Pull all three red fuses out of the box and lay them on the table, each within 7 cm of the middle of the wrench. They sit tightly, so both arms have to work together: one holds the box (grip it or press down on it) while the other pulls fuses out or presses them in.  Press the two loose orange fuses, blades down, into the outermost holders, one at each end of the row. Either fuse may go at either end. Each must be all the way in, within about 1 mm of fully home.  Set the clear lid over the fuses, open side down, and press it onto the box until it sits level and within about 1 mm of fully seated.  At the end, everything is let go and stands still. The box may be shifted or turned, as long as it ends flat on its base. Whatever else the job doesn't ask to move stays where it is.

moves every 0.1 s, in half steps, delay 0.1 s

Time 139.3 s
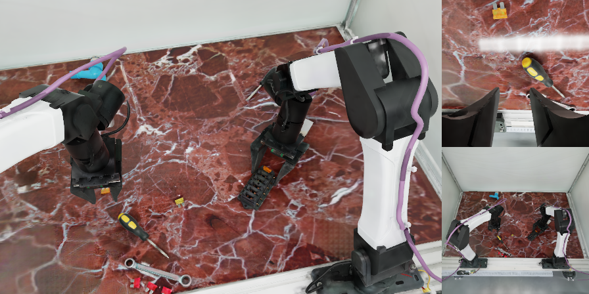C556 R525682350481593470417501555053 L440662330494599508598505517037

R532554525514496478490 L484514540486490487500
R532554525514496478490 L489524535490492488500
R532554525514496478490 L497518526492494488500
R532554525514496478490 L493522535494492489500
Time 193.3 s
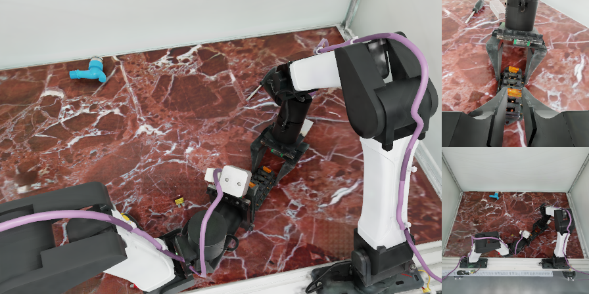C556 R525682350481593470417501555053 L515661333548505588588490453018

R532554525514496478490 L498540500
R532554525514496478490 L496542499494498501490
R532554525514496478490 L496540499493498503490
R532554525514496478490 L496534499494498501490
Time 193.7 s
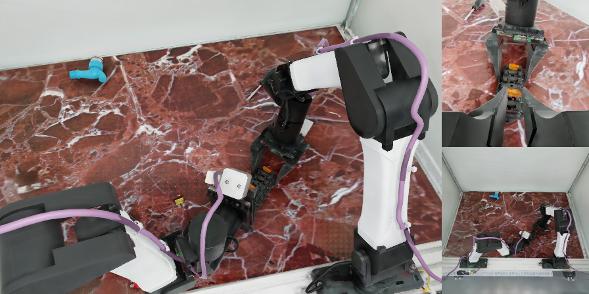C556 R525682350481593470417501555053 L515663333548505588588490453018

R532554525514496478490 L496530499
R532554525516496479490 L496528499
R532554525514496478490 L496528499
R532554525514496478490 L496528499
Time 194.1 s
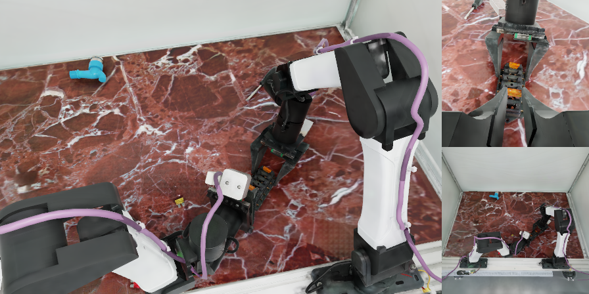C556 R525682350481593470417501555053 L515664333548506588588490453018

R532554525514496478490 L496524499
R532554525514496478490 L496516499
R532554525514496478490 L498504500
R532554525514496478490
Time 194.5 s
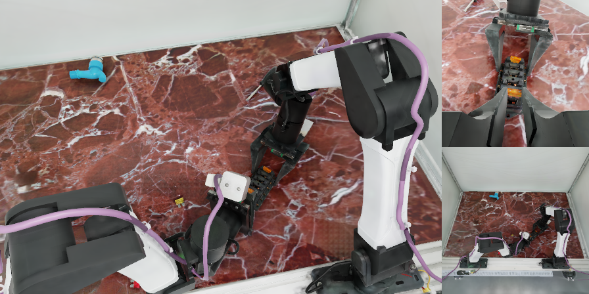C556 R525682350481593470417501555053 L515666333547508588588489454018

R532554525514496478490
R532554525514496478490 L497502504
R532554525514496478490 L495502505
R532554525514496478490 L495504505499498504490
R532554525514496478490 L495508503
R532554525514496478490 L496512501498500508490
R532554525516496479490 L494516501498500508490
R532554525514496478490 L494514501498500508490
R532554525514496478490 L494514501498500508490
R532554525514496478490 L494512501498500508490
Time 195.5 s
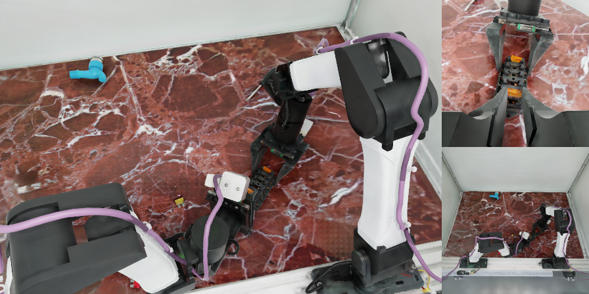C556 R525682350481593470417501555053 L515667333547508588588489454018

R532554525514496478490 L494512501498500508490
R532554525514496478490 L494512501498500508490
R532554525514496478490 L496510501498500508490
R532554525514496478490 L496510499499500506490
R532554525514496478490 L498506500
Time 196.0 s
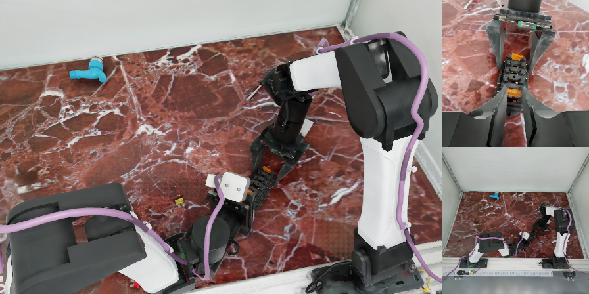C556 R525682350481593470417501555053 L514668333547510588588490454018

R532554525516496479490
R532554525514496478490
R532554525514496478490
R532554525514496478490
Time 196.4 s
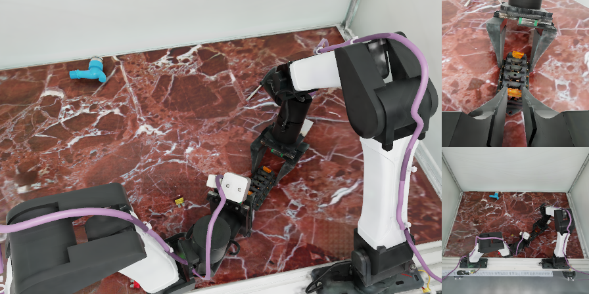C556 R525682350481593470417501555053 L514668333547510588588491454018

R532554525514496478490
R532554525514496478490 L497498504
R532554525514496478490 L497498506
R532554525514496478490 L495504503500500502490
R532554525514496478490 L495508503497498504490
R532554525514496478490 L493510503497498506490
R532554525514496478490 L494514501496498507490
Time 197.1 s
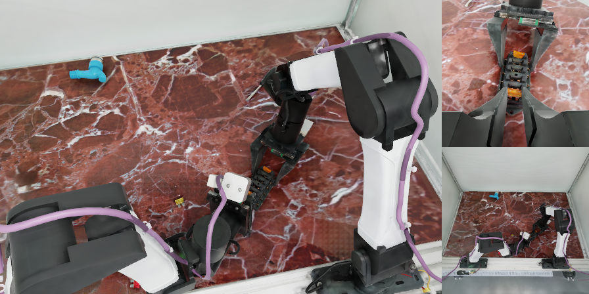C556 R525682350481593470417501555053 L514669333546511588589492454018

R532554525514496478490 L494512501497500506490
R532554525514496478490 L492516500496500507490
R532554525514496478490 L490524500494500511490
R532554525514496478490 L488530500493498515490
R532554525514496478490 L484534499493498517490
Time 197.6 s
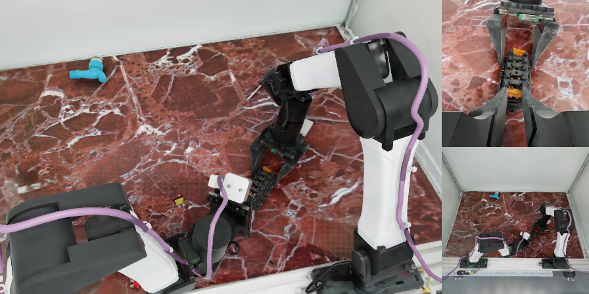C556 R525682350481593470417501555053 L514670333547512588588493454018

R532554525516496479490 L482538498490498518490
R532554525514496478490 L482538498490498518490
R532554525514496478490 L482538498490498518490
R532554525514496478490 L490518500496498509490
R532554525516496479490 L495500503500498500490
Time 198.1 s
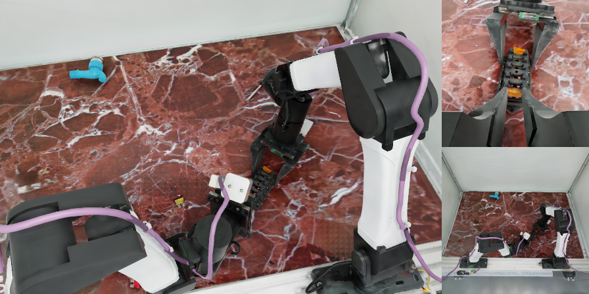C556 R525682350481593470417501555053 L514670333547513588588493454018

R532554525514496478490 L495500503
R532554525514496478490 L495502503
R532554525514496478490 L495502503
R532554525514496478490 L495502503
R532554525514496478490 L495502503
R532554525514496478490 L495502503
R532554525516496479490 L495502503
R532554525516496479490 L495502503
R532554525514496478490 L495502503
R532554525514496478490 L495502503
R532554525516496479490 L495502503
R532554525514496478490 L495502503
R532554525514496478490 L495500503
R532554525514496478490 L495502503
R532554525516496479490 L496502501
R532554525516496479490 L496500501
R532554525514496478490 L496502501
R532554525514496478490 L496500501
R532554525514496478490 L496502501
R532554525514496478490 L496502501
R532554525516496479490 L496502501
R532554525514496478490 L496502501
R532554525514496478490 L496502501
R532554525516496479490 L496502501
R532554525514496478490
R532554525514496478490 L498498502500500498490
R532554525516496479490 L500494502
R532554525516496479490 L502490502501500494490
R532554525516496479490 L502486502503498494490
R532554525514496478490 L503490505500498498490
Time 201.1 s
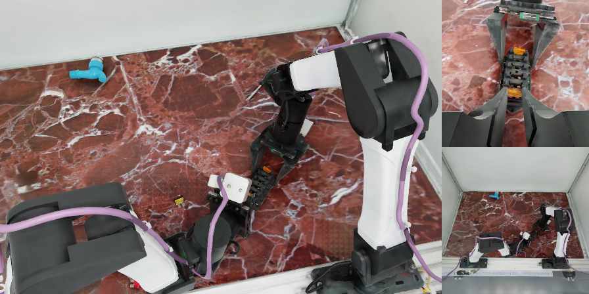C556 R525682350481593470417501556053 L514670333547512587588493454018

R532554525516496479490 L507494507499498504490
R532554525516496479490 L508490510
R532554525516496479490 L510486510500498502490
R532554525514496478490 L510486510
R532554525514496478490 L509486508
R532554525514494478490 L509484504
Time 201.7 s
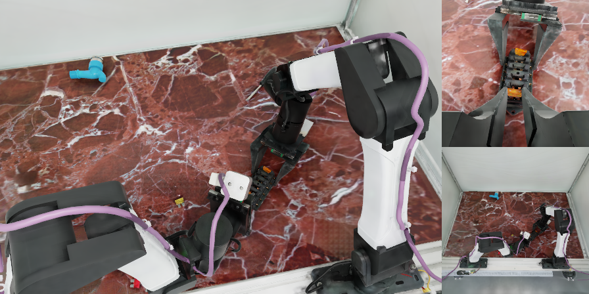C556 R525682350481593470417501556053 L514670334546513588589493455018

R532554525516494479490 L509484504
R532554525516494479490 L509484504
R532554525516496479490 L509486504
R532554525516496479490 L508486502
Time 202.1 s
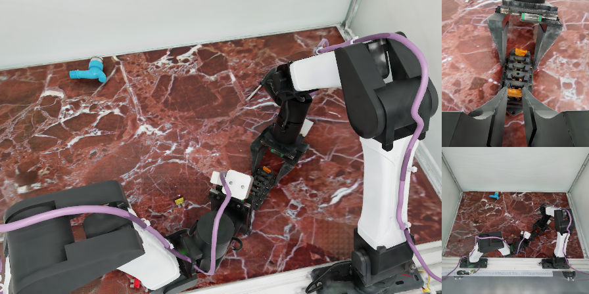C556 R525682350481593470417501556053 L514670334545514588589494455018

R532554525514494478490 L508486500
R532554525514494478490 L506486499
R532554525514494478490 L506486499
R532554525514494478490 L506486499503502494490
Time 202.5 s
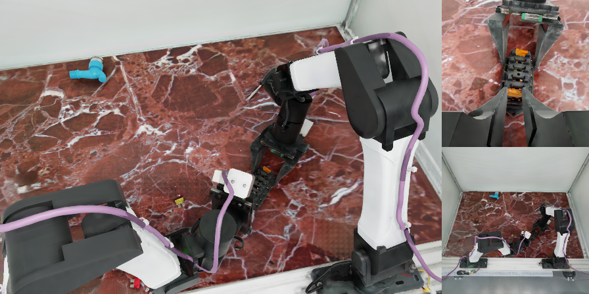C556 R525682350481593470417501556053 L514670334545515588589495455018

R532554525514496478490 L506486499
R532554525516494479490 L506486499
R532554525516494479490 L506486499
R532554525516494479490 L506488499
R532554525514494478490 L506490499
R532554525514496478490 L506494499
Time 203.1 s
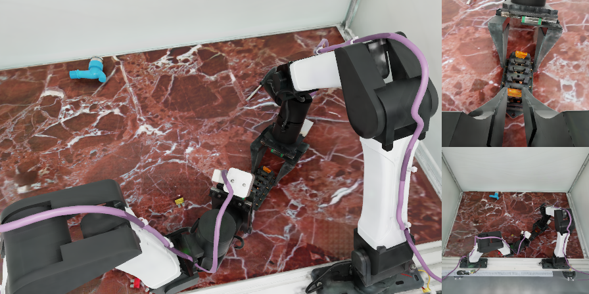C556 R525682350481593470417501556053 L514669335545514588589494455018

R532554525514496478490 L505498497
R532554525516494479490 L505500495
R532554525516494479490 L505502495
R532554525514496478490 L505504495
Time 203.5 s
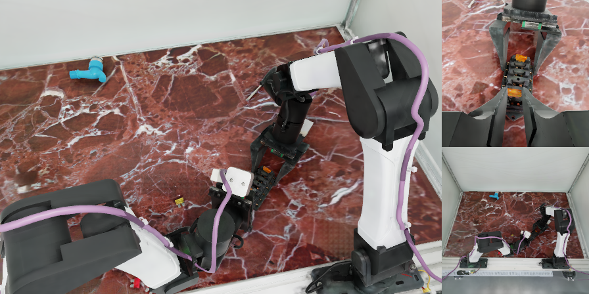C556 R525682350481593470417501556053 L514668335545512589589493456018

R532554525514494478490 L505504495
R532554525514494478490 L503504496
R532554525516494479490 L503504496
R532554525514494478490 L503504496
R532554525514494478490 L506504491
R532554525516494479490 L511504488498504500490
R532554525516496479490 L511504488
R532554525514494478490 L508504489
R532554525514494478490 L506506491498504502490
R532554525514494478490 L504506493
R532554525516496479490 L504508493
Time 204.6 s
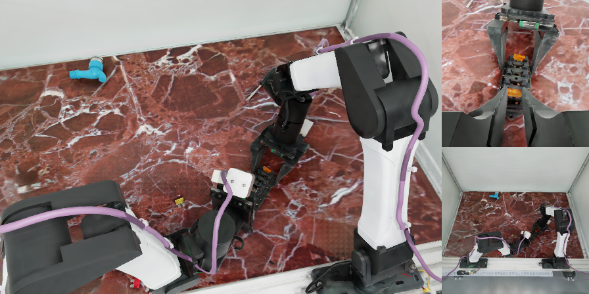C556 R525682350481593470417501556053 L515668334545512588589493455018

R532554525516494479490 L504508493
R532554525514494478490 L503508494
R532554525514494478490 L503508494
R532554525514494478490 L503508494
R532554525514494478490 L503508494
R532554525516494479490 L501508494
R532554525514494478490 L501506496
R532554525514494478490 L498506500
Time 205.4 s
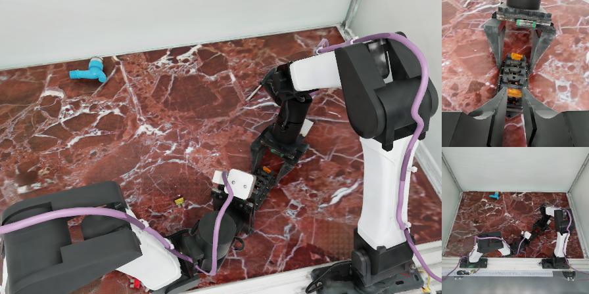C556 R525682350481593470417501556053 L515668334547513588588494454018

R532554525514494478490 L498504500
R532554525514494478490 L498504502
R532554525516494479490 L498504500
R532554525516494479490 L498504502
R532554525514494478490 L498504502
R532554525514496478490 L498504502
R532554525514494478490
R532554525516494479490
R532554525514494478490
R532554525514494478490
R532554525514494478490
R532554525514496478490
R532554525516496479490
R532554525516494479490
R532554525514494478490
R532554525514494478490
R532554525514496478490 L500498498
R532554525516494479490 L502494500502500498490
R532554525516494479490 L499494504
R532554525514494478490 L494494509502496498490
R532554525514496478490 L493494507
R532554525514494478490 L493494503
R532554525514494478490 L493494503
R532554525516494479490 L493494503
R532554525514496478490 L493498503500498500490
R532554525514494478490 L491500502
R532554525514494478490 L491502502500498502490
R532554525516494479490 L491504502
R532554525516494479490 L491504502
R532554525514494478490 L491504502
R532554525514496478490 L491504502
R532554525514496478490 L491504502
R532554525516494479490 L491504502
R532554525516494479490 L491504502
R532554525514494478490 L491504502
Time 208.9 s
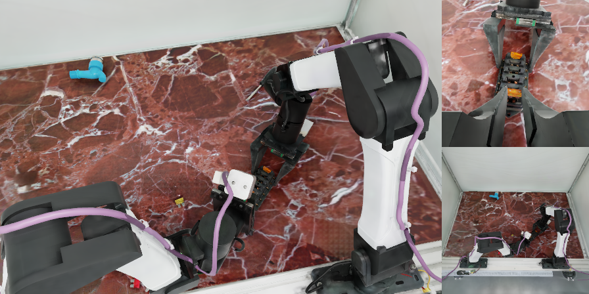C556 R525682350481593470417501556053 L515669333546513588589493454018

R532554525514494478490 L495502503
R532554525514494478490 L502494502
R532554525516496479490 L504492501
R532554525516494479490 L504492501
R532554525514494478490 L504494501
R532554525514496478490 L504492501
R532554525514496478490 L504494501
R532554525514494478490 L504494501
R532554525516494479490 L504494501
R532554525514494478490 L504494501
R532554525516496479490 L504494501
R532554525516494479490 L504494501
R532554525514494478490 L504494501
R532554525514496478490 L504494501
R532554525514494478490 L504494501
R532554525516494479490 L504494501
R532554525516494479490 L504496501
R532554525514496478490 L502496500
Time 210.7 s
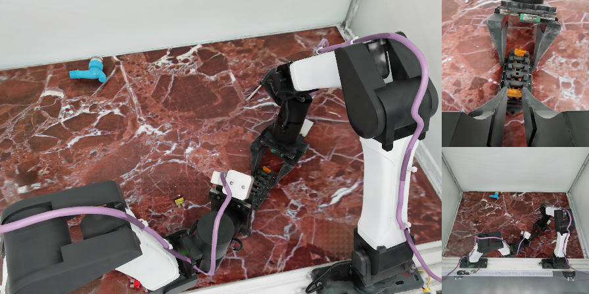C556 R525682350481593470417501556053 L514669334546514588589494454018

R532554525514496478490
R532554525514494478490
R532554525516494479490
R532554525514494478490 L502500500
R532554525514494478490 L504500503
R532554525514494478490
R532554525516494479490
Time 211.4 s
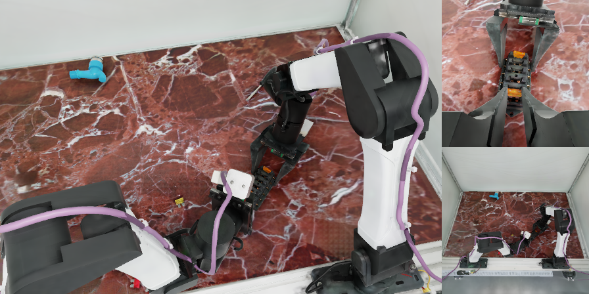C556 R525682350481593470417501556053 L515668334546513588589493454018

R532554525514496478490 L498508500497500506490
R532554525514496478490 L496512499497500506490
R532554525514494478490 L494516499496500507490
R532554525516494479490 L494516499496500509490
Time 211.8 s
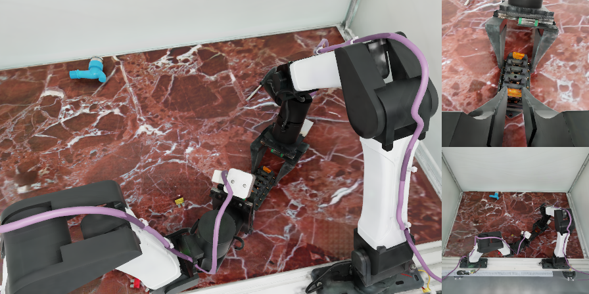C556 R525682350481593470417501556053 L515669334546513588589493454018

R532554525514494478490 L492520498496500511490
R532554525514496478490 L492522498496500511490
R532554525514496478490 L492522498496500511490
R532554525514494478490 L490524498493500513490
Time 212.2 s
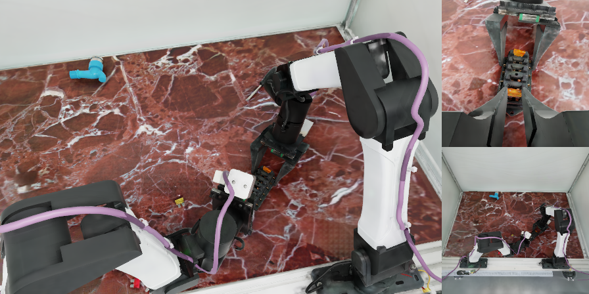C556 R525682350481593470417501556053 L514670334546515588589495454018

R532554525516494479490 L489528496493500515490
R532554525514494478490 L489528496493500515490
R532554525514494478490 L489524496495500513490
R532554525516494479490 L489524496495500513490
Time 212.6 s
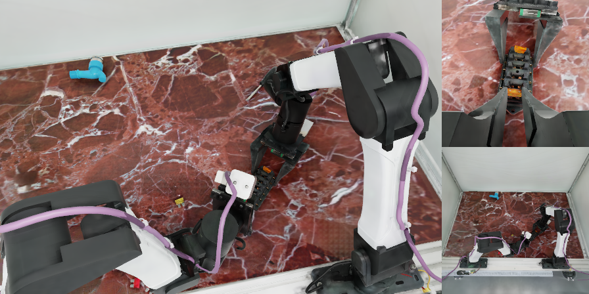C556 R525682350481593470417501556053 L514671334545517587589496454018

R532554525516496479490 L492512498497500506490
R532554525514496478490 L498500500500500500490
R532554525514494478490
R532554525514494478490
R532554525514494478490
R532554525516494479490
R532554525516496479490
R532554525514496478490
R532554525514494478490
R532554525516494479490
R532554525516496479490 L498500500500500500514
R532554525514496478490 L498500500500500500513
R532554525514494478490 L498500500500500500512
R532554525514494478490
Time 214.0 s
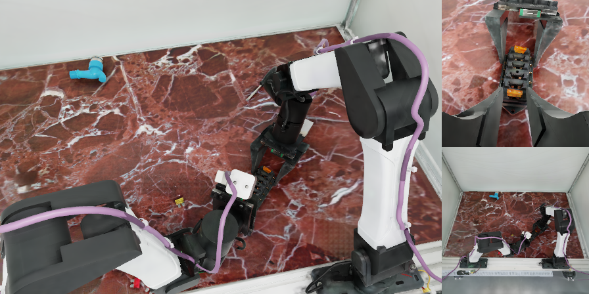C556 R525682350481593470417501556053 L514671334545517587589496454030

R532554525516496479490
R532554525516494479490
R532554525514494478490
R532554525514494478490 L502490502503500494500
R532554525514496478490 L506478503506500489500
R532554525516494479490 L507466505507500483500
R532554525514494478490 L509460506510500482500
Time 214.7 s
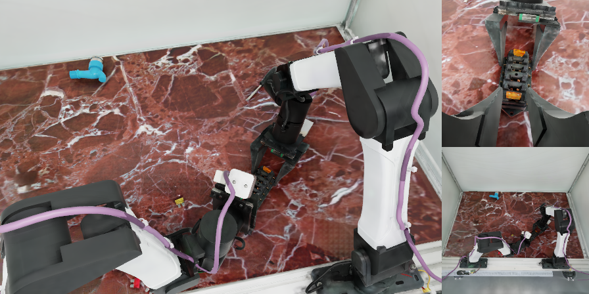C556 R525682350481593470417501556053 L515668334546513588589493454030

R532554525514494478490 L506470503507500487500
R532554525514494478490 L504480503504500491500
R532554525514496478490 L500492502503500496470
R532554525516494479490 L500496502500500498470
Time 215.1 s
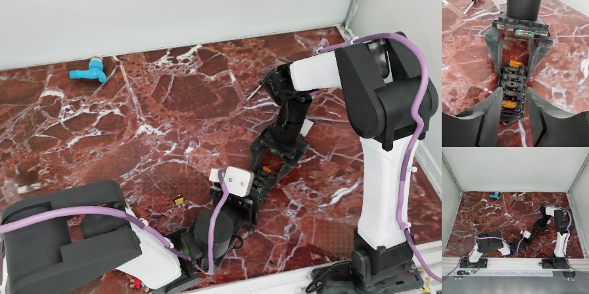C556 R525682350481593470417501556053 L516665335547508588588489454020

R532554525516494479490 L500498500500500500481
R532554525514494478490
R532554525514494478490
R532554525514496478490
R532554525514496478490 L498510502500500508500
R532554525516494479490 L496520501501500515500
R532554525514494478490 L494528501502500521500
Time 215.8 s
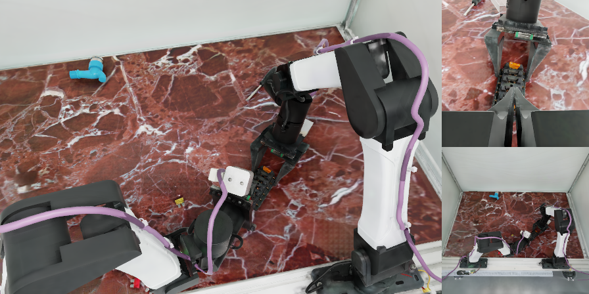C556 R525682350481593470417501556053 L516665335547508588588490454000

R532554525514494478490 L494534501503500525500
R532554525516494479490 L496540501501500525500
R532554525516496479490 L498544502501500525500
R532554525514496478490 L492558498497500528500
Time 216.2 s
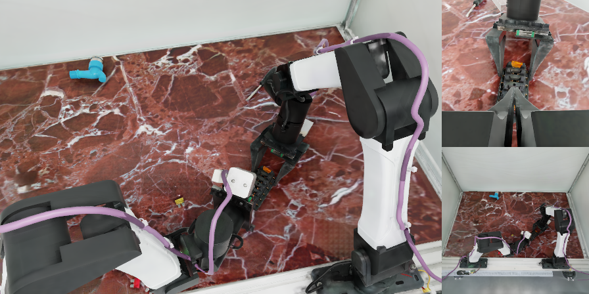C556 R525682350481593470417501556053 L515665335547509588588496453000

R532554525514494478490 L489572494492500531500
R532554525516494479490 L491566494493500527500
R532554525514494478490 L489568494491500527500
R532554525514494478490 L487568491491500525500
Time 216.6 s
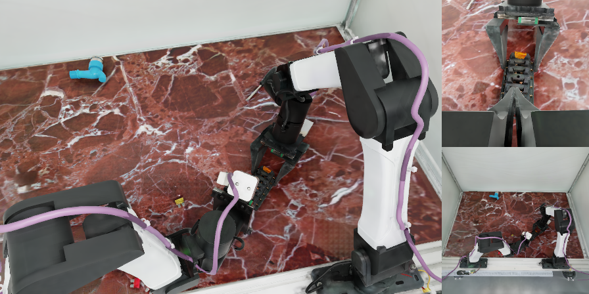C556 R525682350481593470417501556053 L514670334546514588588502453000

R532554525514496478490 L487570491491502525500
R532554525516496479490 L485570491491502525500
R532554525516494479490 L484574489491502527500
R532554525514494478490 L480580488488500530500
R532554525514494478490 L478586488488500532500
R532554525516496479490 L476590487487500534500
R532554525514494478490 L474596485485500536500
R532554525514494478490 L472598484485502536500
R532554525514496478490 L472598484485502536500
R532554525514494478490 L472598484485502536500
R532554525514494478490 L472598484485500536500
R532554525514494478490 L472598484485500536500
R532554525516496479490 L472594484485500536500
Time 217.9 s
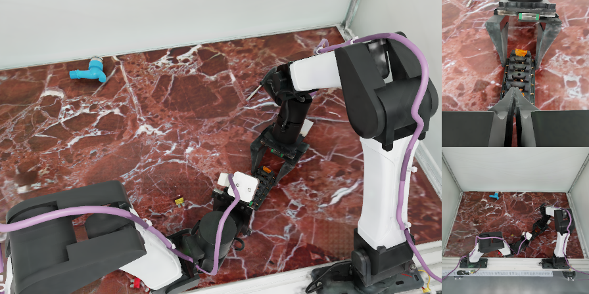C556 R525682350481593470417501556053 L514670334546514588588502453000

R532554525514496478490 L472592484485500536500
R532554525514494478490 L472592484485502536500
R532554525514494478490 L472592484485502536500
R532554525514496478490 L480568488489500526500
R532554525516494479490 L485544493492500519500
R532554525516494479490 L493520496496500509500
R532554525514496478490 L498500500500500502500
R532554525514496478490 L501486496497502506531
R532554525514494478490 L501474494496506509531
R532554525514494478490 L509466498495514507526
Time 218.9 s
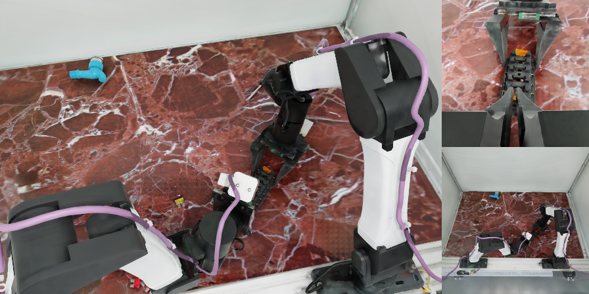C556 R525682350481593470417501556053 L514670334546515588588503453017

R532554525516494479490 L518460502496520501500
R532554525516496479490 L515470507498518500500
R532554525514496478490 L510480510500512500500
R532554525514494478490 L511484506500508500500
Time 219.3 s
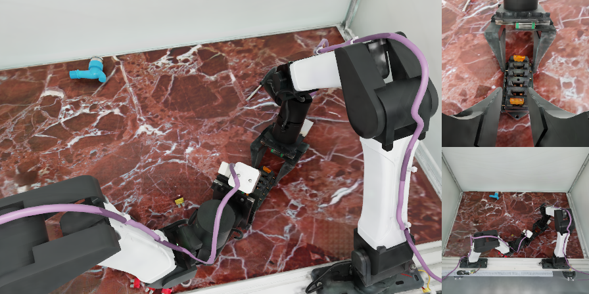C556 R525682350481593470417501556053 L514666335550518585586503449031

R532554525514494478490 L512480502502506498500
R532554525516494479490 L512476502503504496500
R532554525516496479490 L512472502503504494500
R532554525514496478490 L511472504504504493500
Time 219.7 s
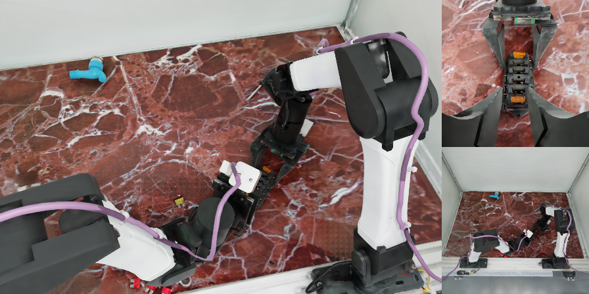C556 R525682350481593470417501556053 L514668335551520583585504447031

R532554525514494478490 L511472504505504493500
R532554525514494478490 L511474504505502493500
R532554525516494479490 L509480504503500494500
R532554525514494478490 L509482504503500494500
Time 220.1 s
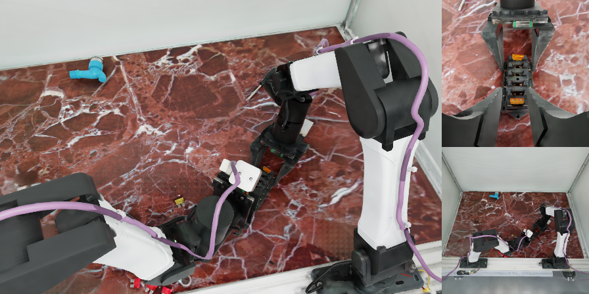C556 R525682350481593470417501556053 L514666335552519583584504446031

R532554525514496478490 L509482504503500494500
R532554525514494478490 L506488503
R532554525514494478490 L504494501
R532554525514496478490
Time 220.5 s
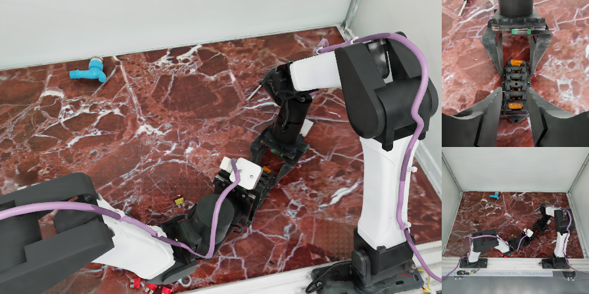C556 R525682350481593470417501556053 L515664336553517583584503446031

R532554525516494479490
R532554525516494479490
R532554525514496478490
R532554525514496478490
R532554525514494478490 L500502500500500500469
R532554525514494478490 L500502500500500500469
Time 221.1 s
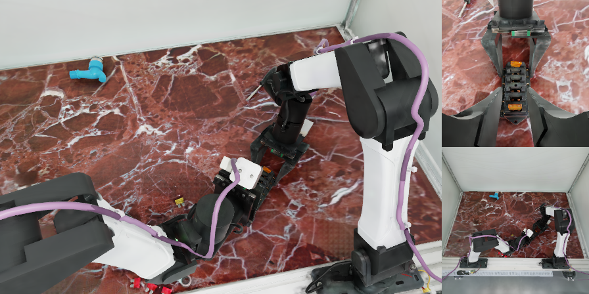C556 R525682350481593470417501556053 L515664336553517583584502446020

R532554525516494479490 L500502500500500500480
R532554525514496478490
R532554525514496478490
R532554525516494479490
R532554525516494479490 L498512498
R532554525514494478490 L498520498498500502500
R532554525514496478490 L498528498
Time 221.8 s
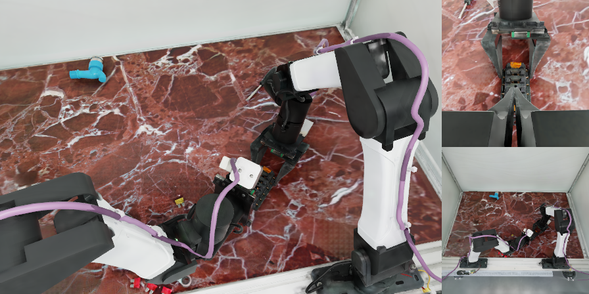C556 R525682350481593470417501556053 L516663336553516583584502446000

R532554525514494478490 L496540497493500505500
R532554525514494478490 L495552495493500507500
R532554525514494478490 L495558495492500509500
R532554525514496478490 L487570491489500514500
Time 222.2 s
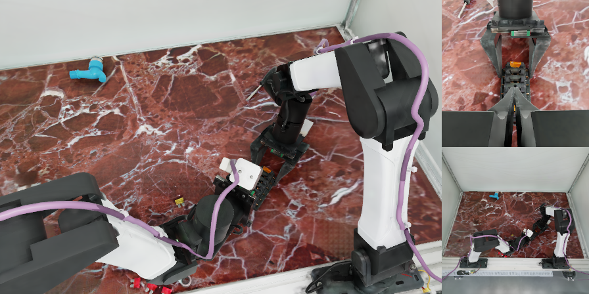C556 R525682350481593470417501556053 L516666336553516583584502446000

R532554525514496478490 L482578486486500520500
R532554525516494479490 L482564486486500518500
R532554525514494478490 L479570484486502520500
R532554525514496478490 L473578482484500521500
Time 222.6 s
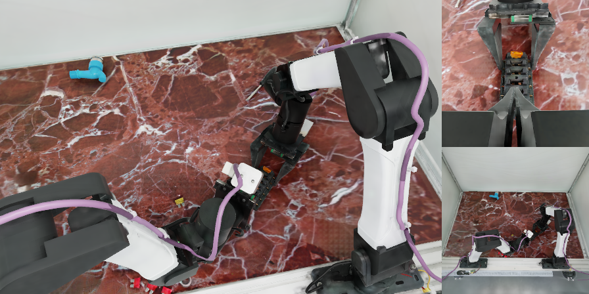C556 R525682350481593470417501556053 L515670335552520583584504446000

R532554525516494479490 L471582482483502523500
R532554525514494478490 L473578482483500523500
R532554525514496478490 L469584480483500525500
R532554525514496478490 L466588477482500527500
R532554525514494478490 L464594477480502529500
R532554525516494479490 L460598476480500531500
R532554525516494479490 L458604475479500533500
R532554525514496478490 L456610473477502534500
R532554525514496478490 L455612471477502536500
R532554525514494478490 L455612471477502536500
R532554525516494479490 L454610473477502534500
R534554525514496478490 L455610471477502534500
R532554525514496478490 L455610471477502534500
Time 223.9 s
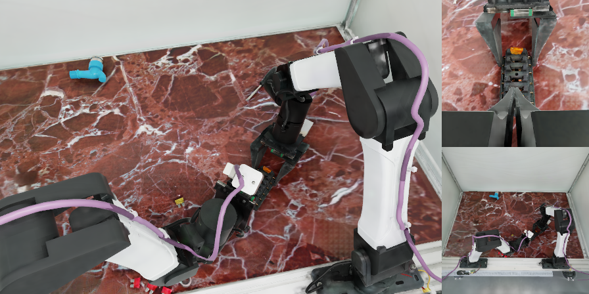C556 R525682350481593470417501556053 L515671335552521583584505446000

R532554525514494478490 L454608473477502534500
R532554525514494478490 L454606473477502534500
R532554525514494478490 L455606471477502534500
R532554525514496478490 L455606471477500534500
R532554525514496478490 L465578479483500525500
R532554525514494478490 L478552486488500518500
R532554525516494479490 L489526494494500509500
R532554525514494478490 L500502500500500502500
R532554525514496478490 L502480502497502504500
R532554525516494479490 L505460505497502506500
R532554525516494479490 L523454529500502500500
